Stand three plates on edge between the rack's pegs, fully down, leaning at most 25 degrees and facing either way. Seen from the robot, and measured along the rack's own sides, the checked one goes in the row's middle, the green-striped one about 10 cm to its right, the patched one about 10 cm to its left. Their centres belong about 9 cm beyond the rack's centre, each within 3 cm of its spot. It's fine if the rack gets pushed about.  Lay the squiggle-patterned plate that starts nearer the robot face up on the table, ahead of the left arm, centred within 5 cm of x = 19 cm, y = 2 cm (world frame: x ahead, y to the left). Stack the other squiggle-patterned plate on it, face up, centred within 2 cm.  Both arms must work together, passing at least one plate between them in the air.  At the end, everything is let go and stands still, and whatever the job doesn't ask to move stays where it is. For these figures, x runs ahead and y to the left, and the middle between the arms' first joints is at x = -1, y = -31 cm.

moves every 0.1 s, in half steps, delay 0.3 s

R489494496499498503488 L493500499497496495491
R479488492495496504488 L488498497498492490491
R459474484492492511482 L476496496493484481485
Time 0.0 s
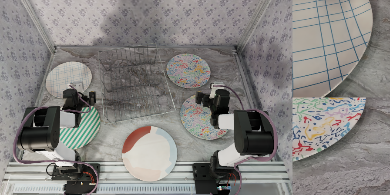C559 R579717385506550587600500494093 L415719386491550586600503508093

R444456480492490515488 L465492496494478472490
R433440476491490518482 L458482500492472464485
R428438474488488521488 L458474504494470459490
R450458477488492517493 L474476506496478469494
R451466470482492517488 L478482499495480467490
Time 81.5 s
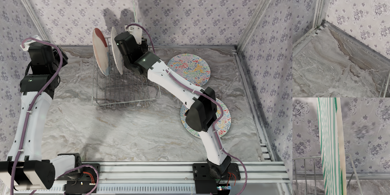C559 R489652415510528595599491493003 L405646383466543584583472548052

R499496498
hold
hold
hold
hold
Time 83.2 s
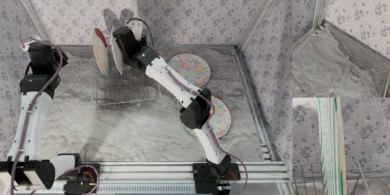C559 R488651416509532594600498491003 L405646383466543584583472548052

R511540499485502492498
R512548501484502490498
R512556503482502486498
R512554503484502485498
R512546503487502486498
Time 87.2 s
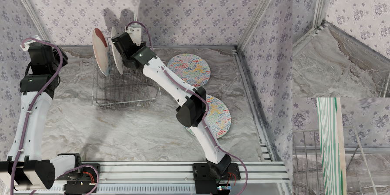C559 R488662416511543590599491492003 L405646383466543584583472548052

R510536511502502523498
R509534505498500519498
R504540505496498515498
R502534504494498511498
R499532503493496508498
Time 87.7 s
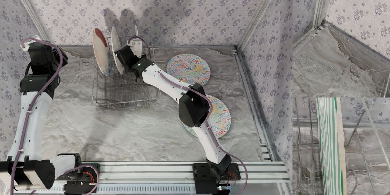C559 R489683417512549586599489492003 L405646383466543584583472548052

R497542499486496504536
R498554496483494501536
R500564491479494499524
R497572484476492496500
R493562466478492495500
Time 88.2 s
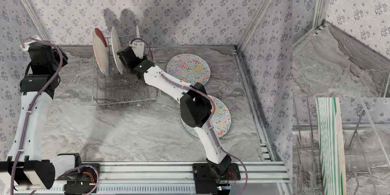C559 R490684418511547587599494491025 L405646383466543584583472548052

R490550451478492495500
R487522425480492496500
R484488406484494499500
R461482408487478500500
R445494424489466501500
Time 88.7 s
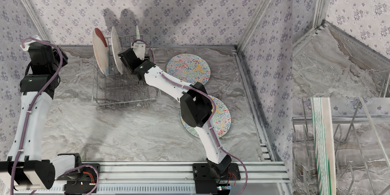C559 R492687417512550586599493490037 L405646383466543584583472548052

R431524453488458499500
R413544475488450499500
R403552482490448498506
R400552481492448497506
R404556479492452497500
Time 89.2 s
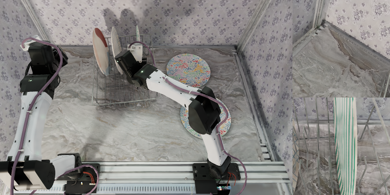C559 R486677406500548588600497501037 L405646383466543584583472548052

R422560479489460496500
R432570481489464494500
R437576483487468491500
R439580482487468491500
R439580482487470491500
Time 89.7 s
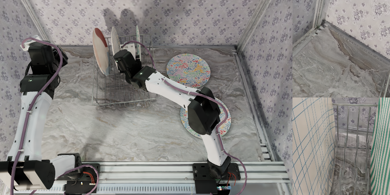C559 R476674406482543588598501520043 L405646383466543584583472548052

R439584482485472492500
R439590482484472490500
R439594482484472490500
R441592483484472490500
R446590484484476490500
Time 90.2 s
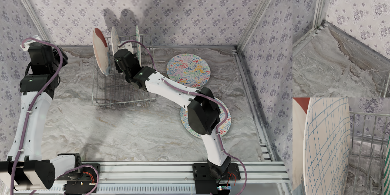C559 R472673407474540588596501528043 L405646383466543584583472548052

R452588483484478490500
R457588483484480490500
R457590483483482488500
R458590482481482489500
R463586482483484488500
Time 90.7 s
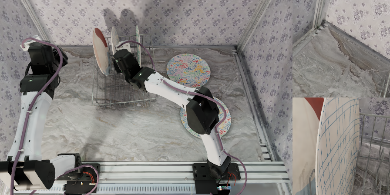C559 R469673407470539587595501532043 L405646383466543584583472548052

R475560485488488493500
R491530491491494495500
R502510495
R505506497
R506504499
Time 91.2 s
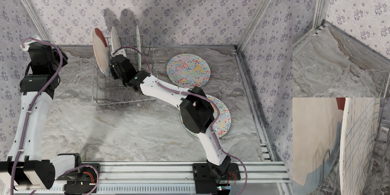C559 R463683405465545582592500539043 L405646383466543584583472548052

R505500502
R504496503
R504496503
R504494503
R502494504
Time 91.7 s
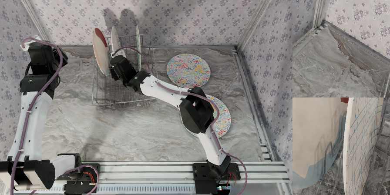C559 R463685404465548581592499540043 L405646383466543584583472548052

R502494504
R502494504
R502494504
R494494525504504505500
R486494546507506506500
R478506561505504506500
R478526570
R490534564500504500490
R494534554498502496490
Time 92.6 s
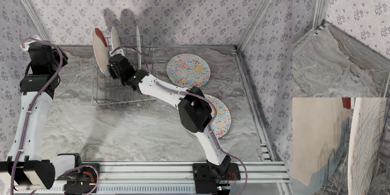C559 R461684406464546581592500540043 L405646383466543584583472548052

R498524529498498496461
R497512517499496498466
R499508507499496498487
R494508505
R495508504
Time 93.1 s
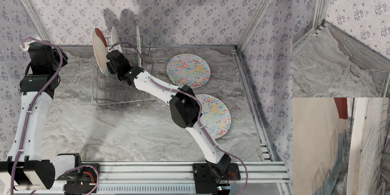C559 R458688416466544583593501537013 L405646383466543584583472548052

R495508504
R494490507504496503498
R493474508507498506498
R492450511511498508498
R489426510516498510498
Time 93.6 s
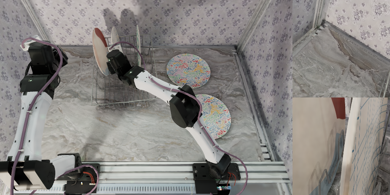C559 R458688417467545583593500537003 L405646383466543584583472548052

R488402508519498513498
R488378508524498518498
R492356506528498522498
R497334504532498525498
R497340504532498525498
R497342504532498525498
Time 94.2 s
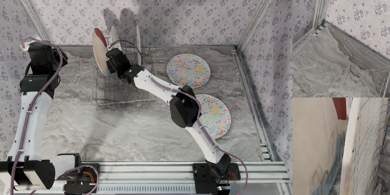C559 R458686417466546582593500538003 L405646383466543584583472548052

R497344504532498525498
R497344504532498525498
R497344504532498525498
R497344504532498525498
R497346504532498525498
R497352504532500525498
R504350500528500527498
R513360499526502527498
R517402499517502521498
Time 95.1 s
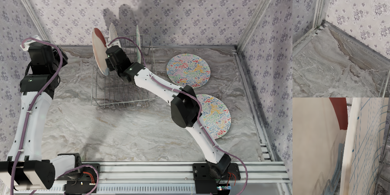C559 R457680417464542583592500539003 L405646383466543584583472548052

R513452500506502513498
R525510506494502501498
R536546510486500493498
R543564511482500491498
R533572513481498489498
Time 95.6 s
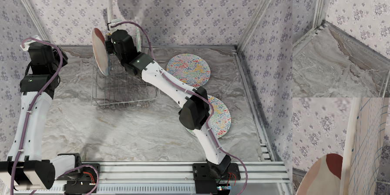C559 R460646415458517589591509541003 L405646383466543584583472548052

R523576511481498489498
R513584509481496489498
R509594505478494486498
R510592506479494488498
R512586507479496488498
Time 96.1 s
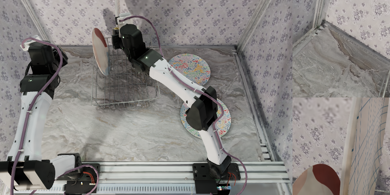C559 R468640415460516590591510539003 L405646383466543584583472548052

R515586508479496488498
R514586507479496488498
R510590506479496488498
R503594507478496486498
R498598510478496486498
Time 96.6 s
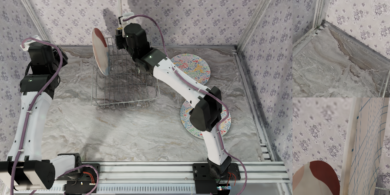C559 R471640415458517589591510541003 L405646383466543584583472548052

R494600510478496486498
R495600509479498488498
R496598511479498488498
R496598511479498488498
R495588509480498490498
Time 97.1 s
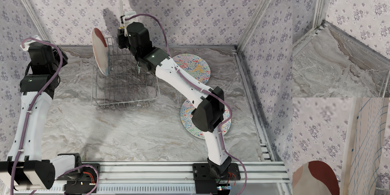C559 R473639415458517589591509541003 L405646383466543584583472548052

R495568509484500494498
R494548507489500496498
R492534506493500499498
R493528508
R493524508
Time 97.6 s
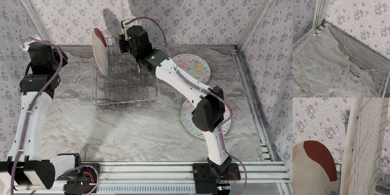C559 R473647415457525587590508542003 L405646383466543584583472548052

R494524507
R494522507
R497512504
hold
R502494499
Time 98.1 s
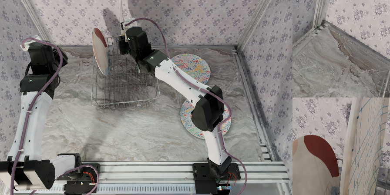C559 R472650415457527586590509542003 L405646383466543584583472548052

R502494499
R502494499
R502494499
R502494499
R502494499
R502494499
R502494499
R502494499
R499502503
R498510505499502498498
R496532511497502495498
R492552517494502492498
R491572522491502491498
R487586524490502489498
R489580523490502489498
R491568518491502491498
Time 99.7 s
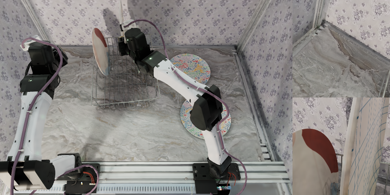C559 R471654416458530586590508542003 L405646383466543584583472548052

R492558515492502493498
R493554512495502494498
R500554500491502495498
R508558489490500498498
R509568487489500496498
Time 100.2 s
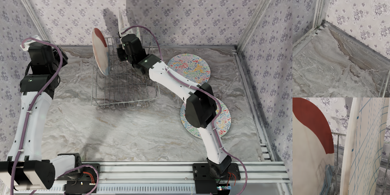C559 R470667419460537584591505541003 L405646383466543584583472548052

R507560488495500498498
R502528495501502502498
R502522499
R503516501505502502498
R503520501
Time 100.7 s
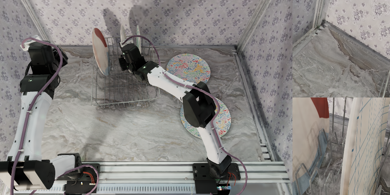C559 R471684417462547580591504541003 L405646383466543584583472548052

R504520500
R504522498
R505520496
R505516496
R506530493494500492536
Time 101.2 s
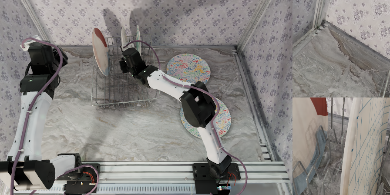C559 R471687417462544581591505540003 L405646383466543584583472548052

R506544489490500489536
R510556484487498486524
R513566481483498484500
R519556465484498485500
R523540454484498485500
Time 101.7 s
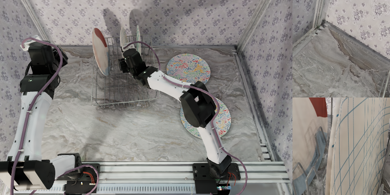C559 R471688417462543582591505540037 L405646383466543584583472548052

R533508429488498488500
R536456412496498495500
R546430405498500490500
R543428404498498481500
R544454406493498470500
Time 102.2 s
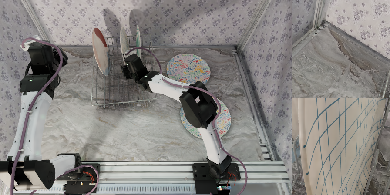C559 R475697414465550579592502540038 L405646383466543584583472548052

R559504404485500458500
R571538402479502450500
R578550399478502448500
R581546400478500448496
R583540399479500450500
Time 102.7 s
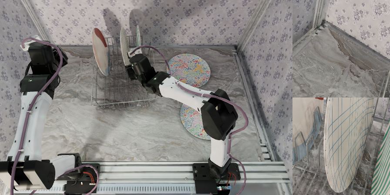C559 R483680399466549580591497540038 L405646383466543584583472548052

R586536400481500451500
R587538399481500451500
R588544401481500451500
R589544403481500451500
R592546404481500451500
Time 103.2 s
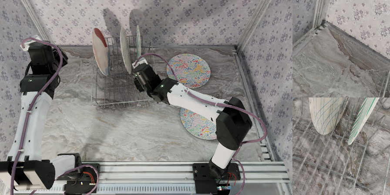C559 R494683384477561576590483541034 L405646383466543584583472548052

R594548405481500449500
R597548406481500449500
R600548407481500449495
R602550406482500449495
R602548408483502450500
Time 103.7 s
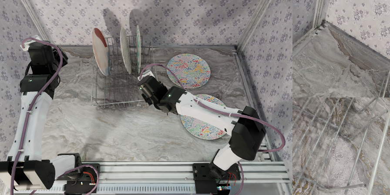C559 R504686371486568572586471543034 L405646383466543584583472548052

R603550409483504450500
R607550412483504450500
R610548415484504448500
R612548414484504448500
R611546417484504448500
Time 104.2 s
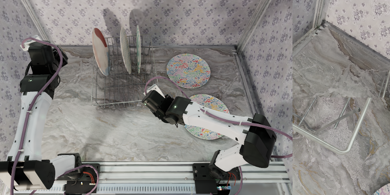C559 R516693357499574567577458548030 L405646383466543584583472548052

R614544418484502448500
R615544421486502447500
R616540423486502447500
R611536430487502449500
R600524444489504454500
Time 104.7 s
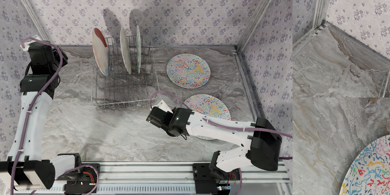C559 R528702344512578561568449552030 L405646383466543584583472548052

R590522457490504456500
R583520465491502458500
R580520469493500457500
R576520469491498458500
R571516473491498458500
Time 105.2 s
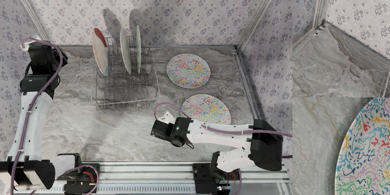C559 R537709335523579556562443555030 L405646383466543584583472548052

R568514475491500458500
R566512476492500460500
R568512475492498460500
R568512475492498460500
R562508477493498461500
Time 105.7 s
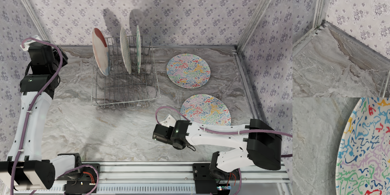C559 R541713334528579554558441556030 L405646383466543584583472548052

R557502480494498463500
R553498482495498467500
R553496482496498469500
R553496482496498469500
R554496483496498469500
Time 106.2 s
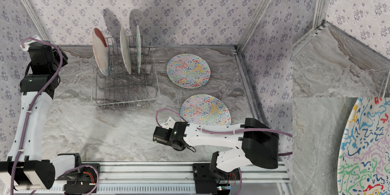C559 R543716332532579553555439557030 L405646383466543584583472548052

R550494485496498469500
R547490487495500471500
R539490488495500476500
R533490491496500482500
R525492493496500486500
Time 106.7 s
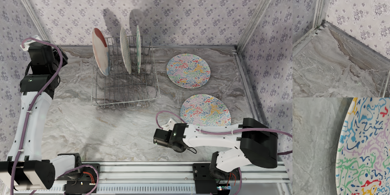C559 R545717332535577553553437557030 L405646383466543584583472548052

R517494494496500491500
R511496495497500495500
R505498497
hold
hold
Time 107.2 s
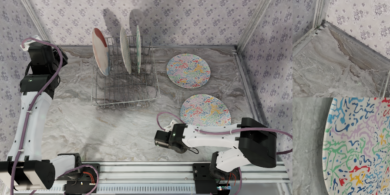C559 R549715330542574552546433558030 L405646383466543584583472548052

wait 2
R500526500499498503500
R500552500497498504500
R500566504
R489568514500498509500
R483558519501498511500
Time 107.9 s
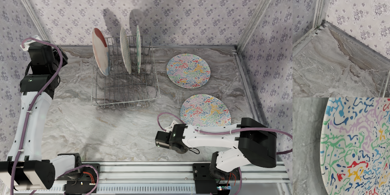C559 R551716330544574552545432558030 L405646383466543584583472548052

R482548524501500513500
R485534525501498513500
R488524526502498510500
R493514528502498508500
R495506531503498507500
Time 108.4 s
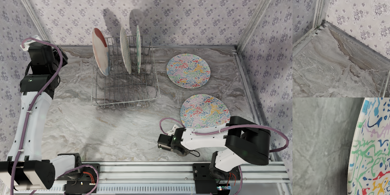C559 R554726330544574551544433560030 L405646383466543584583472548052

R499506531502498508500
R499506531502498508500
R498508529502496508500
R497508530502496508500
R498508529501496511500
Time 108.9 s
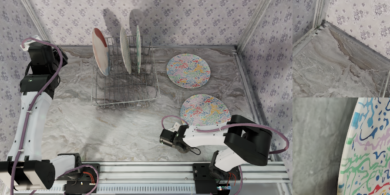C559 R556728334544574551544433559029 L405646383466543584583472548052

R498508529501498511500
R490512520501498511471
R484516512501496511471
R477516507501496511489
R474520501499498512492
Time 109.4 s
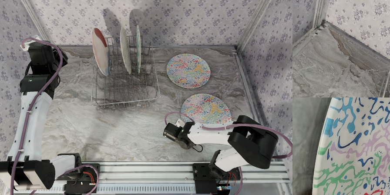C559 R559728337545573551544432559029 L405646383466543584583472548052

R471498498509500505492
R470478497519500498492
R469448495525500493492
R472422498529504491493
R479404499530506488494
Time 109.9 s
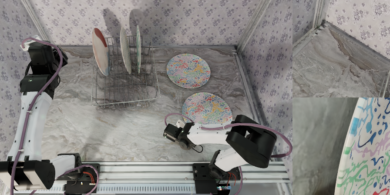C559 R560728338546572553541431559009 L405646383466543584583472548052

R489398496531508486495
R500426496521508488500
R506452499515506489500
R511468506510504489500
R506474508509500491500
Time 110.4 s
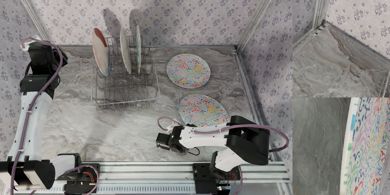C559 R554715336549559564535419547003 L405646383466543584583472548052

R498476510510498493498
R496478511508498494498
R494480511508496494498
R496484511506496495498
R499490507505496496498
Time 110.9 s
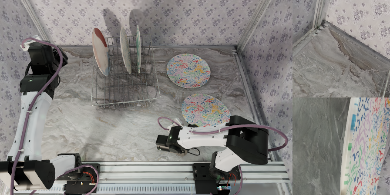C559 R555712335553556564535417544003 L405646383466543584583472548052

R500494504
hold
hold
hold
hold
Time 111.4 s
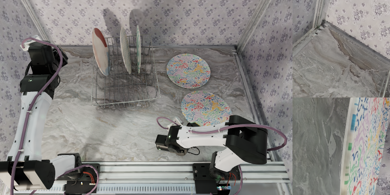C559 R555710336553553566533415541003 L405646383466543584583472548052

R497494493492498502498
R495486489486494502498
R492472477477486507498
R491464467468480511498
R489460457461470512498
R489462452460462508498
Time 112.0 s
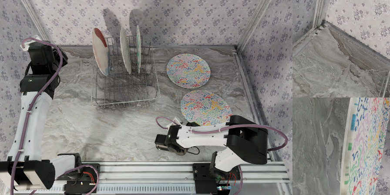C559 R554708336552553567531415543003 L405646383466543584583472548052

R485468450463456506498
R482474449466452507498
R475478452469450510498
R469482453472450511498
R456482454476448516498
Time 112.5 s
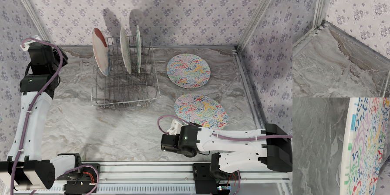C559 R551699330533567567525426562003 L405646383466543584583472548052

R447484454478448519498
R436484453478450524498
R424482452478450528498
R408480450477454535498
R392478449476458542498
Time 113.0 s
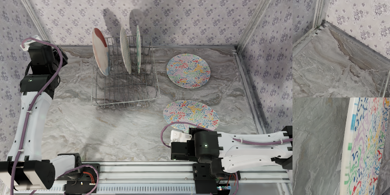C559 R546694323509575566504434575003 L405646383466543584583472548052

R397480456478468542498
R385474457477470546498
R376470457476472549498
R362466455474472552498
R351460455474474557498
